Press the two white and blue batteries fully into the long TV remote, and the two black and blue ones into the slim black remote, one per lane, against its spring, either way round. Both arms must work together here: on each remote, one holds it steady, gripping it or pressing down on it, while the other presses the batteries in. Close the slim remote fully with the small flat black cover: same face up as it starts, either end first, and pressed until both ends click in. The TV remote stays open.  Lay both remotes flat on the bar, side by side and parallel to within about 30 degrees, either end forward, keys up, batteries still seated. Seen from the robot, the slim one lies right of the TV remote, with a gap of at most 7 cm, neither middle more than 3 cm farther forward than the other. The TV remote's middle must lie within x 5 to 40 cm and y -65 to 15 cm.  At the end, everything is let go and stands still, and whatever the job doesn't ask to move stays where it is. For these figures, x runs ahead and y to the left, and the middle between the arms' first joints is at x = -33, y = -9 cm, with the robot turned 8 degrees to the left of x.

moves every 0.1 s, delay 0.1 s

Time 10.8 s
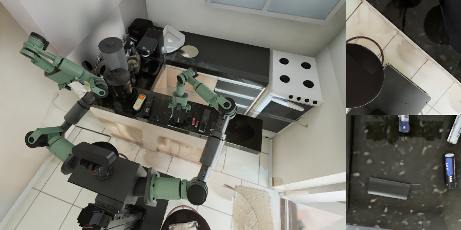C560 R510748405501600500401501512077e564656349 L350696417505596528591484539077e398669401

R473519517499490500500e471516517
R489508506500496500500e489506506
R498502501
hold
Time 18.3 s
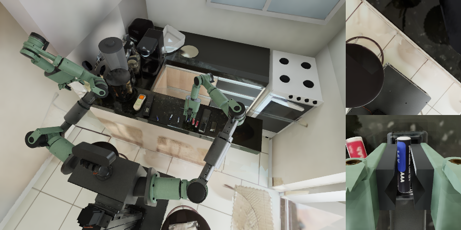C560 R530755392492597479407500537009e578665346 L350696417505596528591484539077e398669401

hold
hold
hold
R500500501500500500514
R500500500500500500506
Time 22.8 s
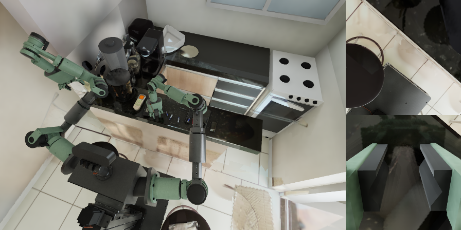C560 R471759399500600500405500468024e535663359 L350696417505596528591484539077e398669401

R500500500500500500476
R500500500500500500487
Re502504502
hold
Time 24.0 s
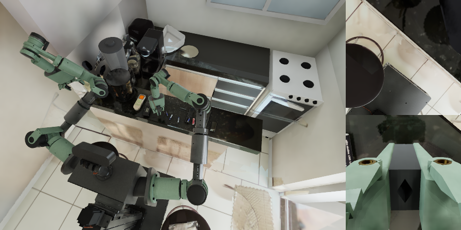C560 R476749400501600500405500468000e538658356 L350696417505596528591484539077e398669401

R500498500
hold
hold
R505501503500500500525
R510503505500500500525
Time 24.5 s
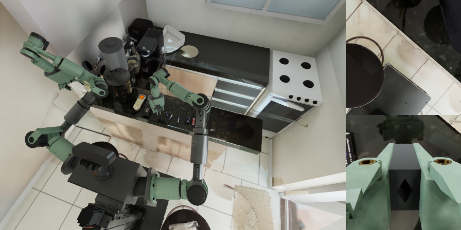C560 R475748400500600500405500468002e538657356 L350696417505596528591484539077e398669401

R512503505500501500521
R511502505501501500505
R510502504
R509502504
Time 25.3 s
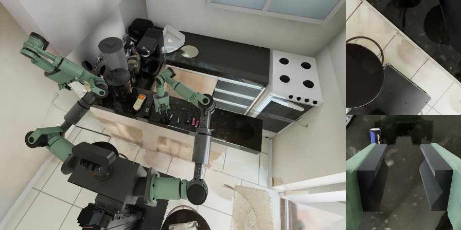C560 R483749404500600501405501468025e544660356 L350696417505596528591484539077e398669401

R505501502
R505501502
R505501502
R504501502
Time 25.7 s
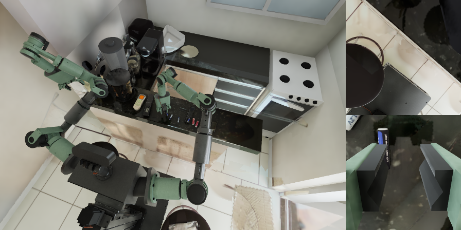C560 R485750404500600501405500468025e545661357 L350696417505596528591484539077e398669401

R503501501
R504500501
R503500502e504508502
R503501502e504509503
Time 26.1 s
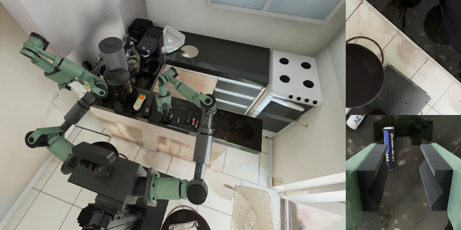C560 R486750405500600501405500468025e546661357 L350696417505596528591484539077e398669401

R503501501
R502501501
R502501501
R503500501
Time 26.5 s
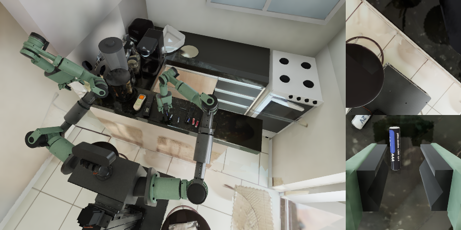C560 R487750406500600501405500468025e547663357 L350696417505596528591484539077e398669401

R503500501
R502501501
R502501501
R502500501e503507502
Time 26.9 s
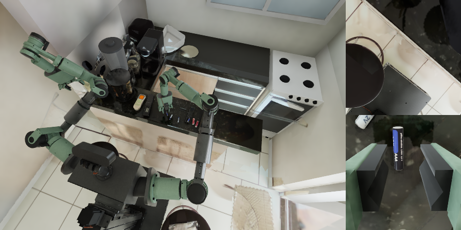C560 R488750406500600501405500468025e548663357 L350696417505596528591484539077e398669401

R502500501e503508502
R503501501
R502501501
hold
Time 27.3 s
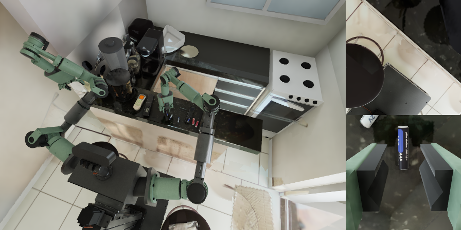C560 R489751406500600501405500468025e549665358 L350696417505596528591484539077e398669401

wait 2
R499505503
R497510506499498500500
R497510506
R498511504
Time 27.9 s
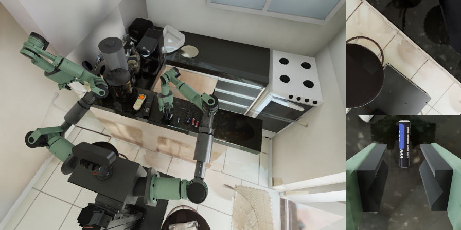C560 R489753408500600500406500467025e548667359 L350696417505596528591484539077e398669401

R499513503
R499511501
R500509499
R500507500e503510502
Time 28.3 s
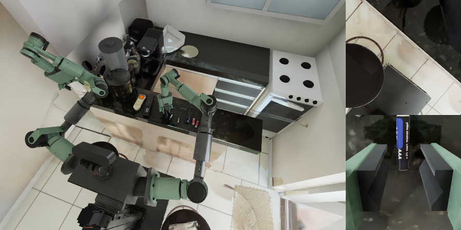C560 R488757409500600499406500467025e547670360 L350696417505596528591484539077e398669401

R500505500e502509502
R500503500
R500502500
R500501500500500500475
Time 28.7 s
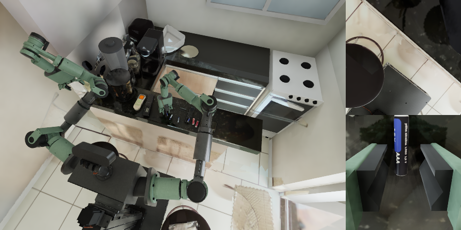C560 R488760409500600500406500467025e547672360 L350696417505596528591484539077e398669401

R500500500500500500475
R500500500500500500486
R500500500500500500492
R500500500500500500492
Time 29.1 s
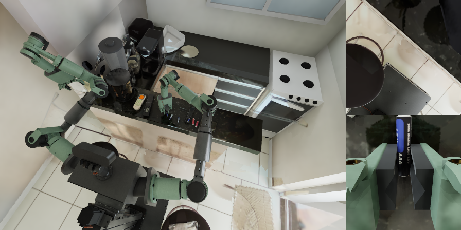C560 R488760409500600500406500467009e547672360 L350696417505596528591484539077e398669401

R500500500500500500492
R500490500
R499481500
R507477499
R516476498
R511481499
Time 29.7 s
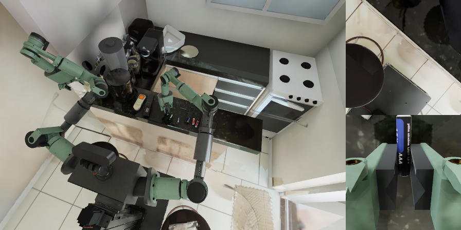C560 R490753408501600500406500467009e548669359 L350696417505596528591484539077e398669401

R503487500e503500499
R500494500e501503501
hold
hold
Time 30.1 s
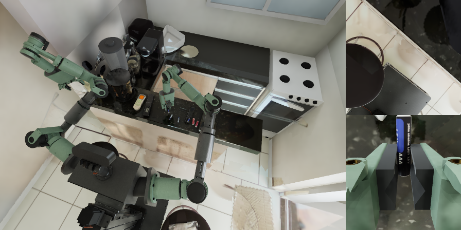C560 R491747408500600500406500467009e550667358 L350696417505596528591484539077e398669401

hold
R502499500501501500492e503499499
R507498501503504499492e508494496
R515497502505508498492e513489493
R521495501506511497492e518485489
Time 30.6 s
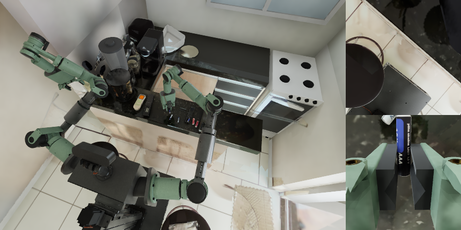C560 R494747408501600502404502471009e552666357 L350696417505596528591484539077e398669401

R526494499508513497492e522482485
R530495496509515498492e527480481
R533496492509516498492e529479478
R533498488509517499492e529479476
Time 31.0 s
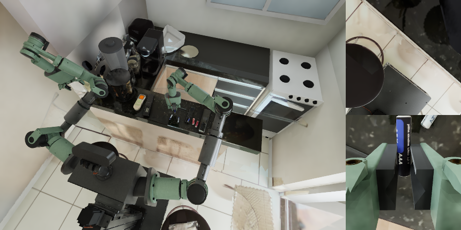C560 R506745407507599513401508494009e562658350 L350696417505596528591484539077e398669401

R532500484508517501492e529480474
R531502481507516502492e528482473
R527504478506515502492e525485474
R523505477504513503492e521488477
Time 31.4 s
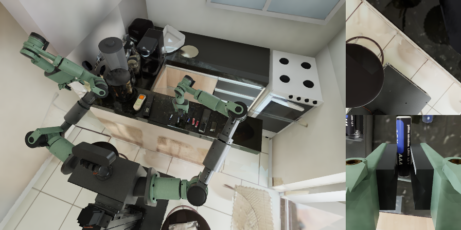C560 R519746400510597522402506521009e574650340 L350696417505596528591484539077e398669401

R518505480503511503492e518491480
R513504484502509502492e512493485
R507503490501505501492e507496491
R502501497e503499496
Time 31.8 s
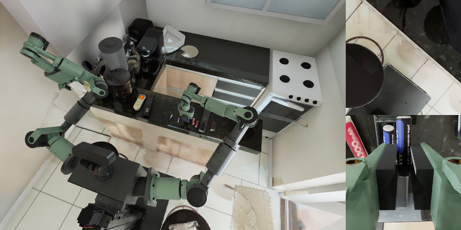C560 R527748392511596525407501536009e581647333 L350696417505596528591484539077e398669401

hold
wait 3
R503503504
R506506508
R507507510501499500492
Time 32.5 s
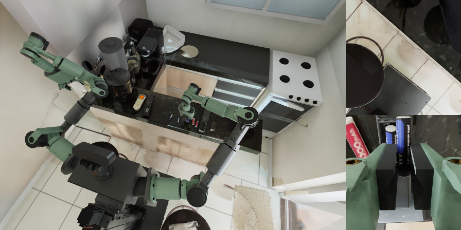C560 R527749393511596525407501537009e581647332 L350696417505596528591484539077e398669401

R506507510
R503507506
R501507503
R500507501
